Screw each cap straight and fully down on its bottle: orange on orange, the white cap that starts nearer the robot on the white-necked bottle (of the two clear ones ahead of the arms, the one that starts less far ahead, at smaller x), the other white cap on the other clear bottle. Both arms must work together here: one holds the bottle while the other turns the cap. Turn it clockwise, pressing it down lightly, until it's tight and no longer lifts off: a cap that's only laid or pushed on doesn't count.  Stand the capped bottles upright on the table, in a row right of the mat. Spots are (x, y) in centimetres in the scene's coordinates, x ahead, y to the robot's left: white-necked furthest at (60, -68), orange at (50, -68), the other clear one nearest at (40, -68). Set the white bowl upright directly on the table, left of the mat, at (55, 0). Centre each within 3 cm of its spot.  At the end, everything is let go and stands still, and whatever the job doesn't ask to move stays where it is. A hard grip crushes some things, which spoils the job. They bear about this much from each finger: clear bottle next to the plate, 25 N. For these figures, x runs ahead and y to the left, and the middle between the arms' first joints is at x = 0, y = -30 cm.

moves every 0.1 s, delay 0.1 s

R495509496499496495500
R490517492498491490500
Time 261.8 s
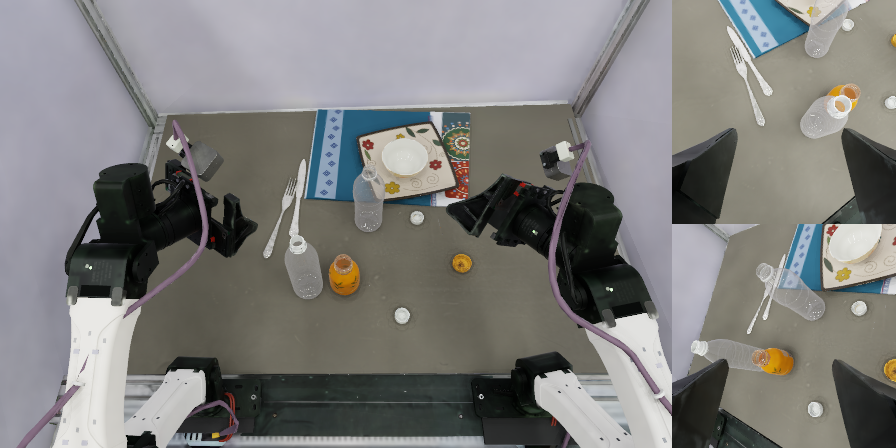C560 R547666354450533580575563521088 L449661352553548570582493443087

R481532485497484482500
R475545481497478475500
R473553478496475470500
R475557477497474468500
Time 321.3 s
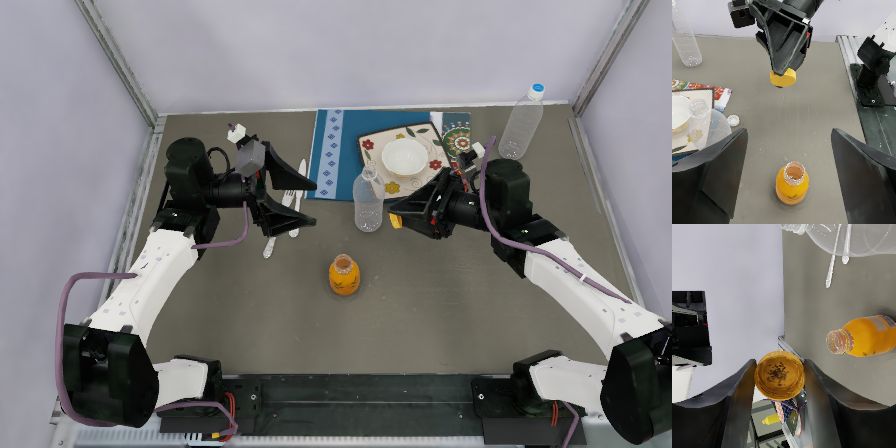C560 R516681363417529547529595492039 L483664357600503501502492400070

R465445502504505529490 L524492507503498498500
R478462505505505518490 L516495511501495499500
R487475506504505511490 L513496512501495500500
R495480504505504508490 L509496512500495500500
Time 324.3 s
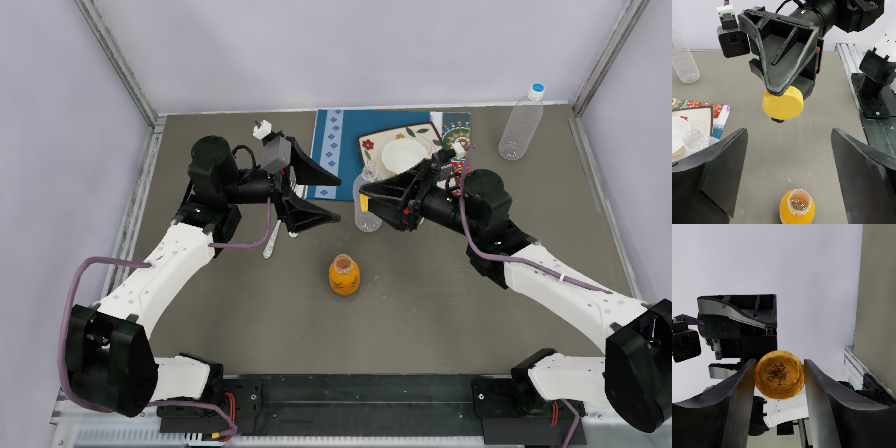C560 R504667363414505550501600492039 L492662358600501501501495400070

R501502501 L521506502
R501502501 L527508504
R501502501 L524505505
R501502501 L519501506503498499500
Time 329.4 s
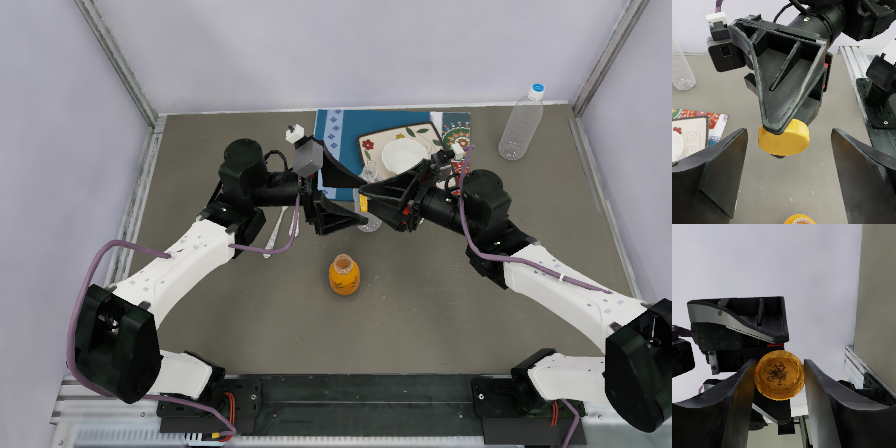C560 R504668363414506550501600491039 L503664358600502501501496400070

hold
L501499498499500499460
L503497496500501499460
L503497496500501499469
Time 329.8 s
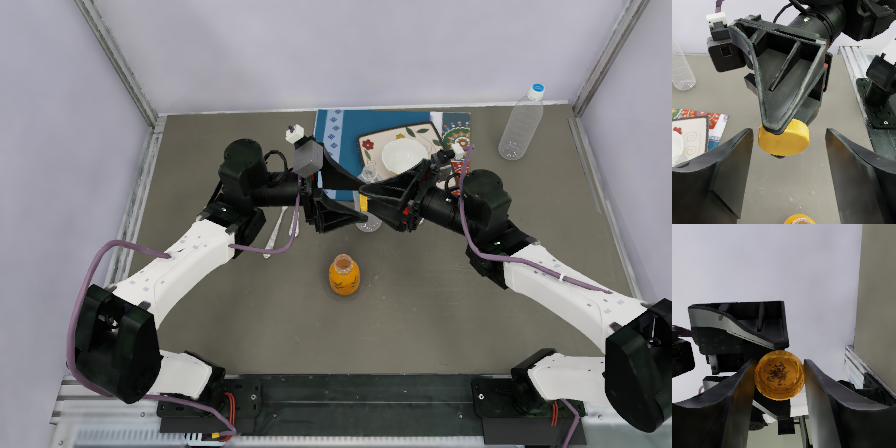C560 R503668362413506550501600491039 L503664358600501502502496400050

L503497494500502499490
L503497494500502499490
L503497494500502499490
L503497494
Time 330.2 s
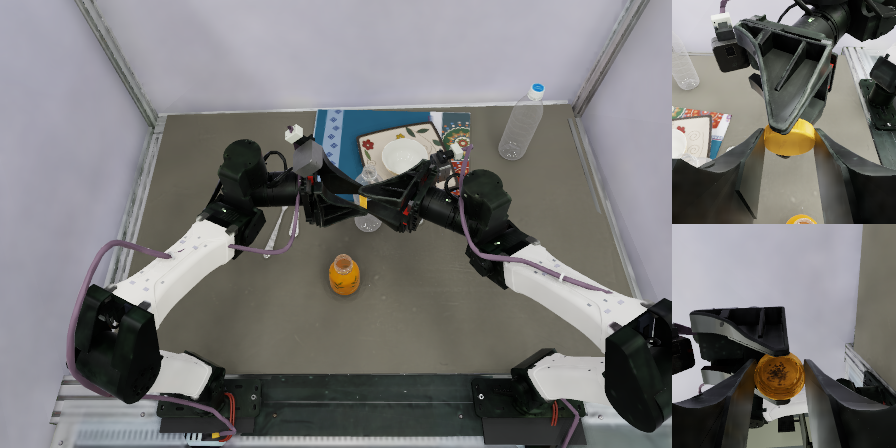C560 R503668362413506549501600491039 L503665358600501502503496400039

L503497494
L503497494
L503497494
L502497495
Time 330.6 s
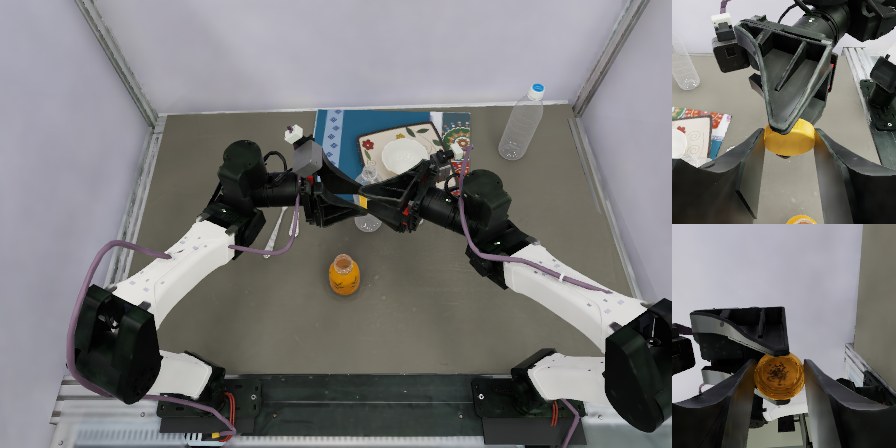C560 R503668362413506549501600491039 L503665358600501503503496400039

L502497495
R500501501499501500540 L502498495
R500501501499501500540 L502498495
R500500501499500500540 L502499495
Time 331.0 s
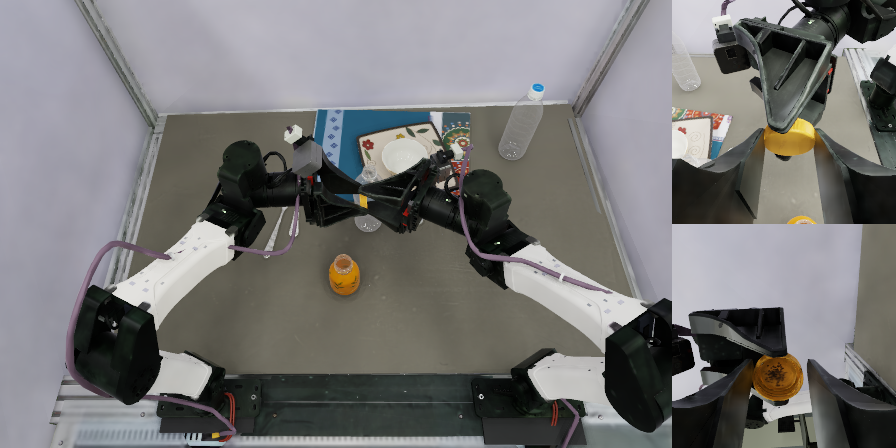C560 R504668363414506551501600491076 L504663357600500501501497400039

R500500499499499500512 L499502501
R499500498499498500507 L497504505
R499500497 L497505505
R499500497 L497505506
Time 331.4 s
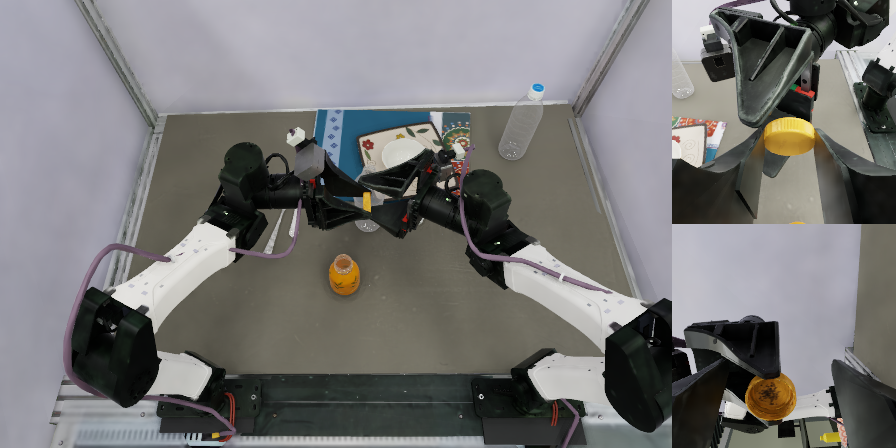C560 R504668363414506551501600491086 L505663355600499499499498400039

R498500497 L497505505
R498500497 L497505506
R498500497 L497505506
R499500497 L497505506
R509500497500497500500 L497505506
R520500496 L497505506
R530511495511493498500 L492501506493497498490
R533522488522487496500 L487497505488494495490
R520531482532481493500 L479489505479490490490
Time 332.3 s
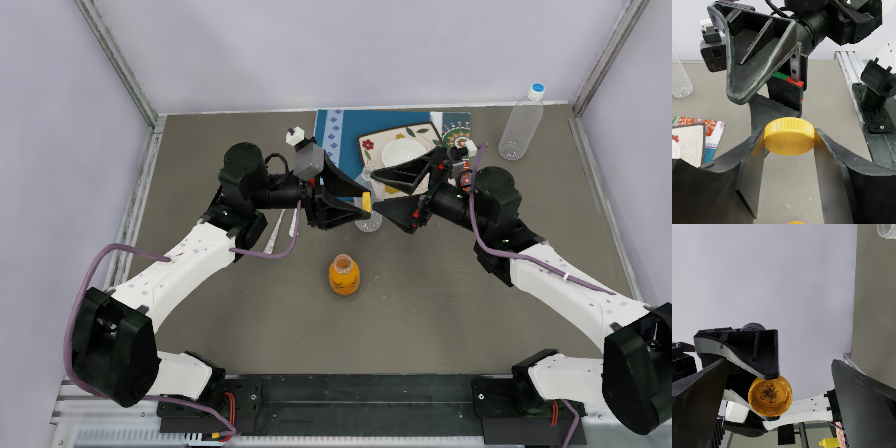C560 R512671367416505554502600494086 L503664356600499501501493400039

R507531479540476492500 L473478503474487485490
R496528477545474492500 L471465503471485481490
R494527476548474492500 L471458504470483479490
R496525476551475493500 L473456506468482478490
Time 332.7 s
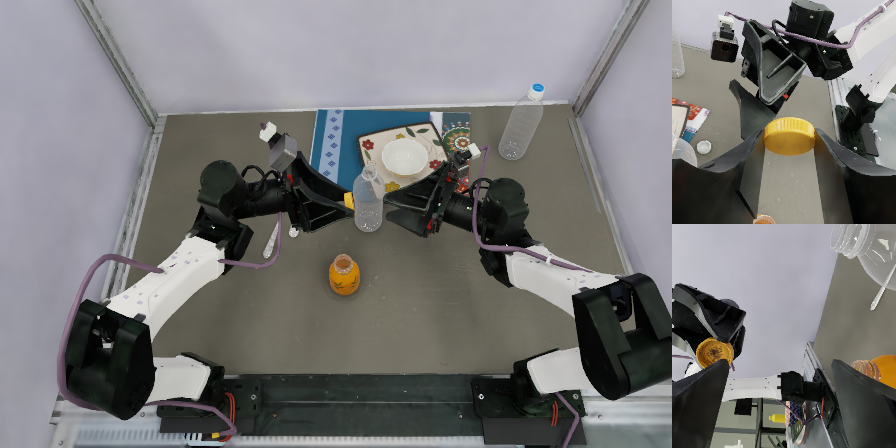C560 R514682365409500541508598518086 L496661356599490512509469405039

R499525478552476493500 L473458507466481478490
R500527478552476493500 L474460510464481478490
R500530478551477493500 L474463513463480478490
R500530480551477493500 L474468516461480479490
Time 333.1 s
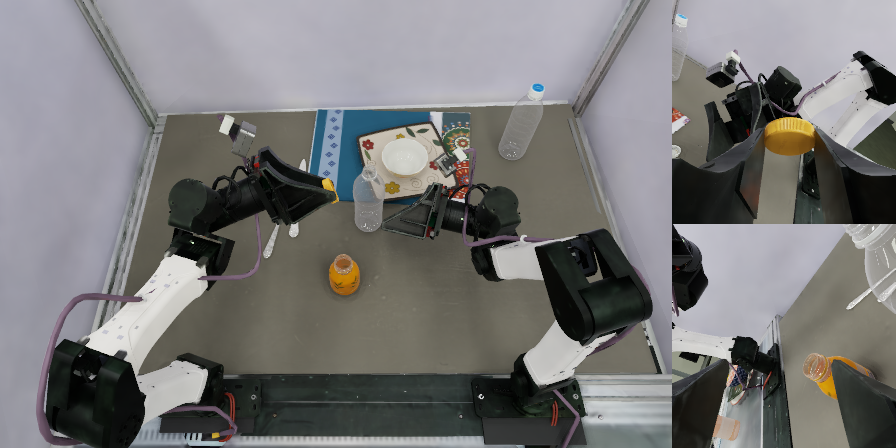C560 R513692363403493521506583556086 L488648355592478531514443419039

R500531482551477493500 L474472518459480479490
R501530485551478493500 L473472519458480480490
R501530489551478493500 L472469519459480479490
R500535490550478493500 L471467519460479480490
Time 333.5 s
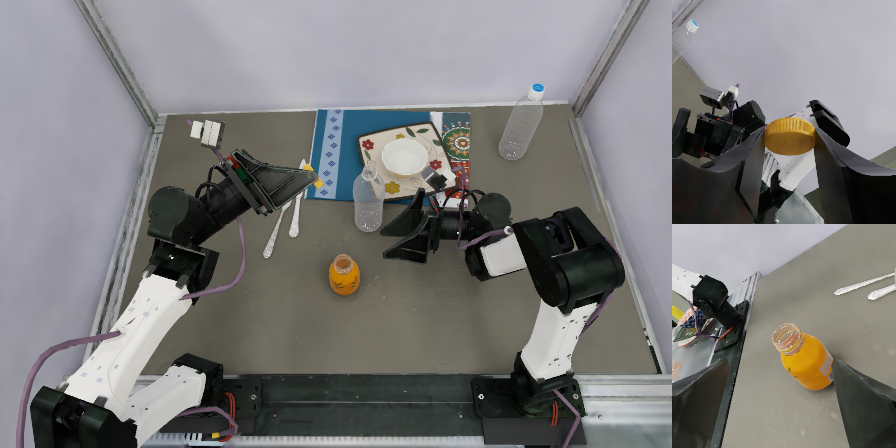C560 R512703357400497498497548588086 L481638356580476555510415449039

R498542490546478493500 L471470518460479480490
R492546487536481494500 L471474518459479480490
R486549484529483496500 L470477518458479481490
R484543481521485498500 L470480516458479481490
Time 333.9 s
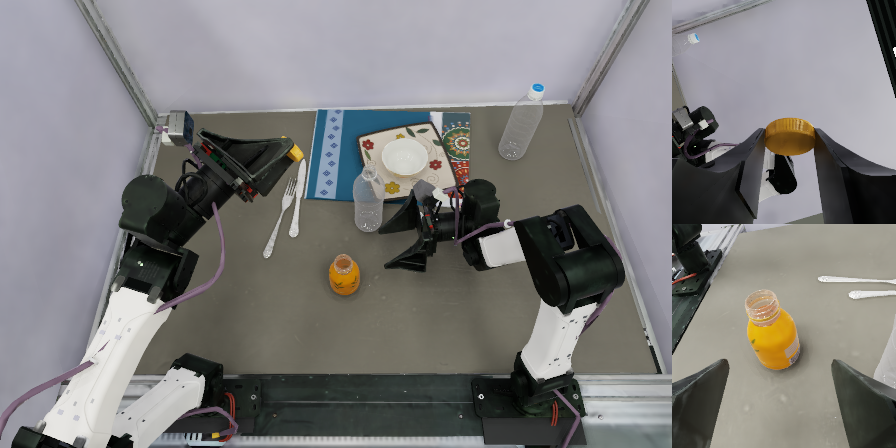C560 R512712359401506490491520598086 L474627358567482572500403476039

R484537479513487499500 L470482514458480481490
R489526484505491500500 L472486515458480482490
R494513491503495501500 L473491516457481482490
R496504493502496502500 L479497518459483484490
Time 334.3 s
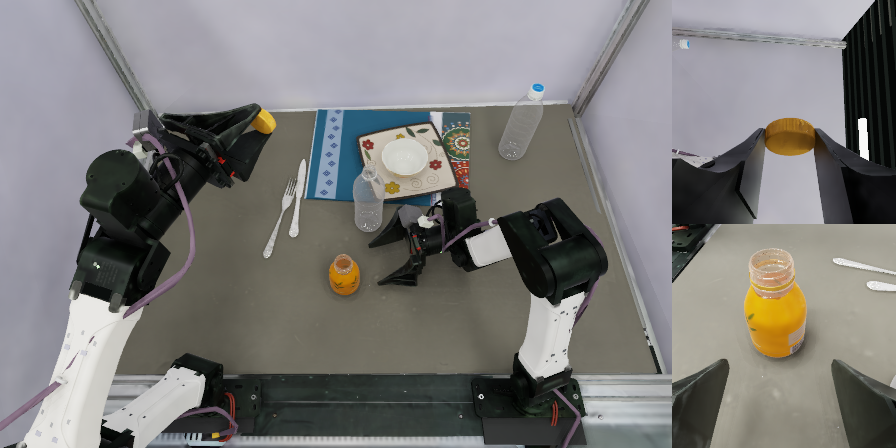C560 R508724355402511482483507598086 L465614359549499587479403511039

R496500493502496502500 L484501518462484485490
R497499492500496502500 L493512519472488491490
R498500490499495501500 L501518518481492496490
R499501490498495501500 L504521515488495499490
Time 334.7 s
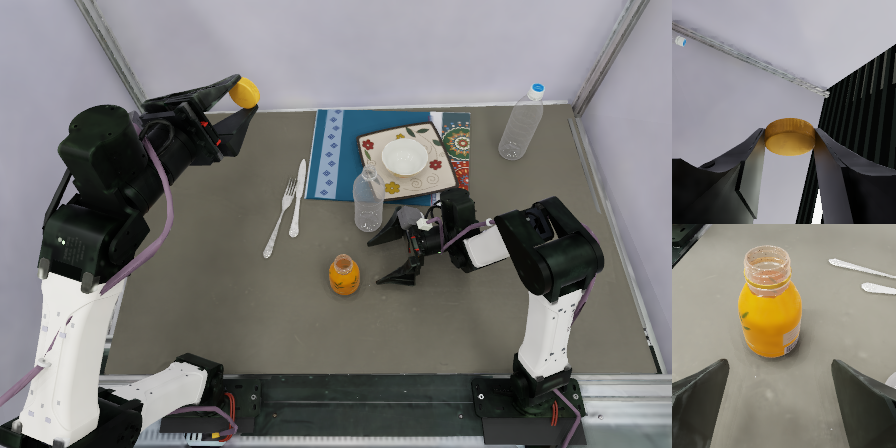C560 R507723356402511483483503599086 L462610363542515590465412531039

R499501489497495501500 L504513512493496500490
R499501489496495501500 L502507510497497501490
R499501489496495501500 L501505508498497501490
R499500489496495501500 L500503507499498501490
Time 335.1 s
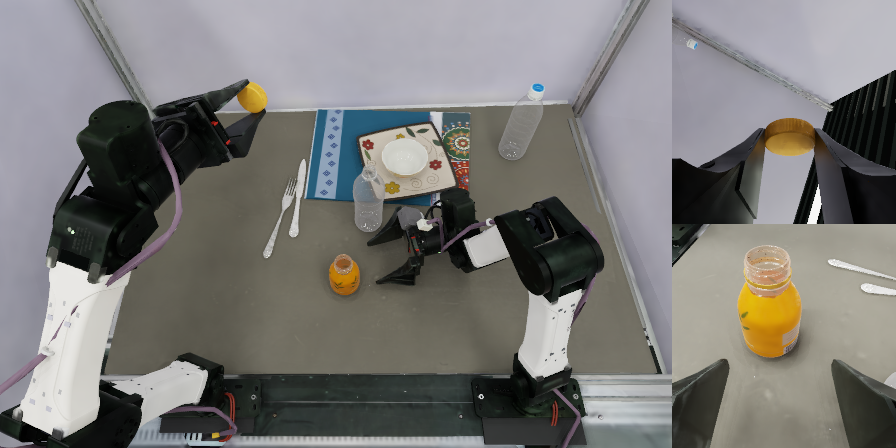C560 R507724356402511483483503599086 L464614364540521589463415537039

R499500489497495501500 L500503506
R499500489497495501500 L501503506
R499500489497495501500 L501503506
R499500489497495501500 L501503506
R499500489497495501500 L501503506
R499500490497496501500 L501503506
R499500490497496501500 L501503506
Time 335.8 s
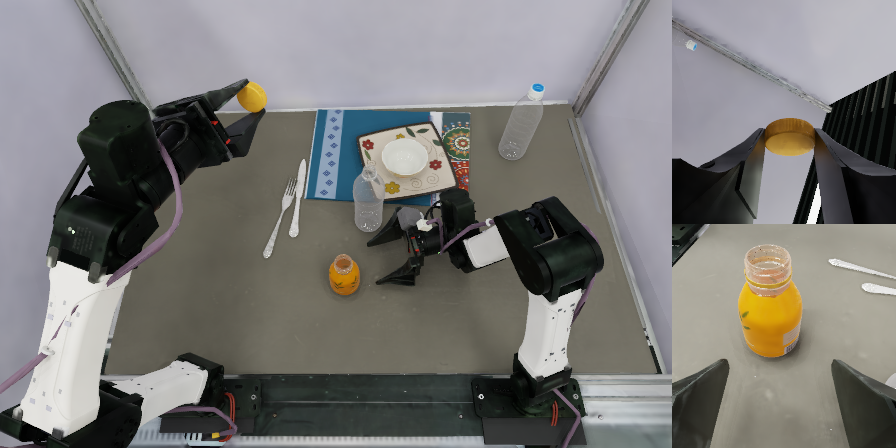C560 R507724356402511483483503599086 L463614365539521589463415537039

R499500490497496501500 L501502505
R499500490497496501500 L500500502
R500500490497496501500
R500500490497496501500 L500497498
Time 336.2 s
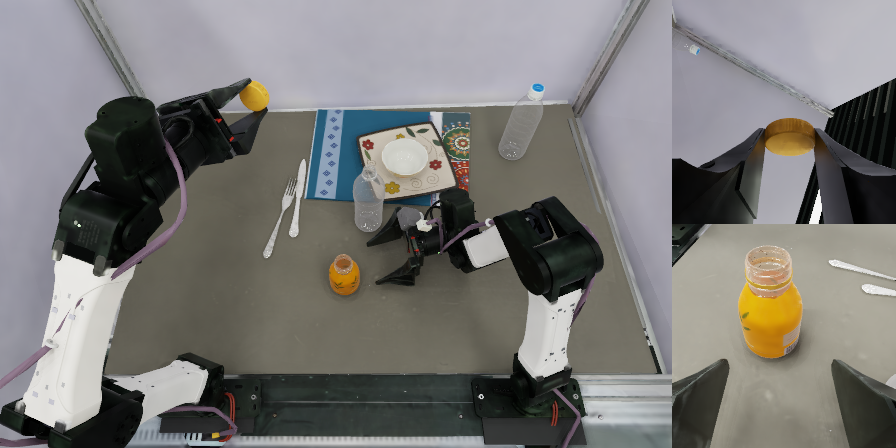C560 R507724356402511482483502598086 L464615366538523590463415538039

R500500491496496501500 L500497498
R501500491496496501500 L500497498
R501500491496496501500 L499497498
R501500491497496501500 L499497498
R500500491497496501500 L499497498
R500500491497496501500 L499497498
R500500491496496501500 L499497498
R501500491497496501500 L499497498
R501500491497496501500 L499497499
R500499491497496501500 L499497499
R500499491497496501500 L499497499
R490504489496496503500 L499497499
R479508487496496505500 L499497499
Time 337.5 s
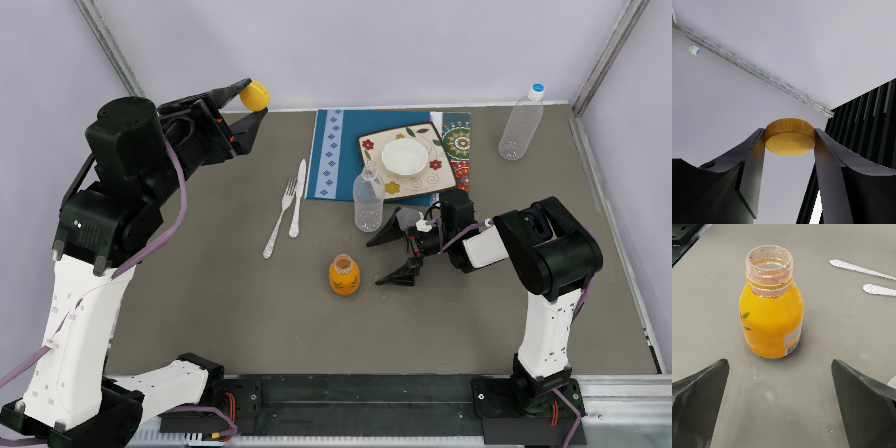C560 R506724356402510482482502598086 L464615366538523590463415537039

R471510484496496505500 L499497499
R471506486497498505500 L499497499
R475497493500500505500 L499497499
R480494499501502505500 L499497499
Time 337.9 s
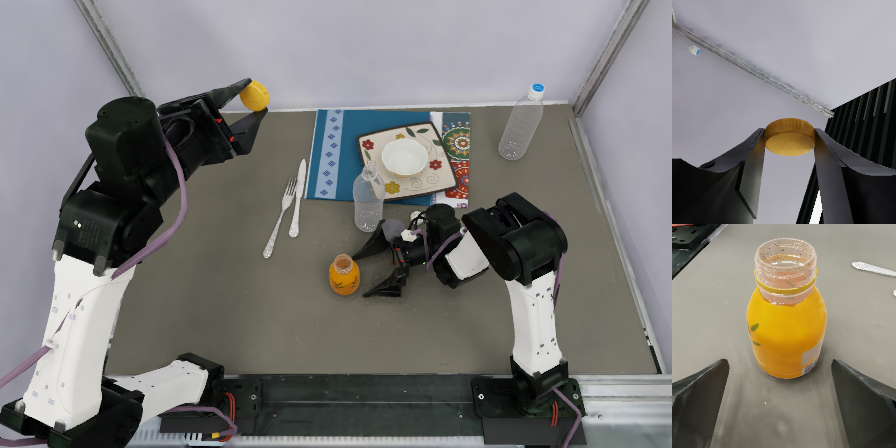C560 R498729351403507477477507597086 L464615366538523590463415537039

R484496501500502504500 L499497499
R489495503500502503500 L499497499
R490494504501502502500 L499498499
R489494504 L499498499
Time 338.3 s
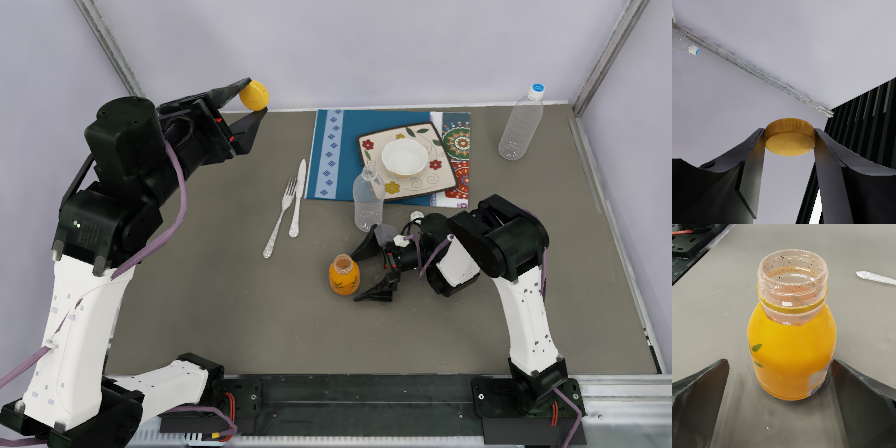C560 R495730349403504477478506597086 L464615366538523590463415537039

R488495503
R487496503
R487497503
R489498504
